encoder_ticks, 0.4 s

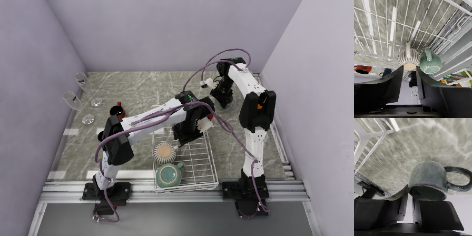R joints 8 130 119 -83 -8 -53, 405 -246 107, -9 14 -99, 87 -47 -14, 9. L joints -61 119 115 -87 3 6, 174 -13 171, -5 -2 -100, -92 -39 5, 38. Camera -119 10 854, 51 -2 -86, -1 -100 1
2141,3532,3405,1107,1957,1446,9,1360,3399,3357,1056,2086,2114,38

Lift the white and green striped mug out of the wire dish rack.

2140,3540,3377,1051,1957,1456,0,1357,3403,3349,1064,2051,2099,37
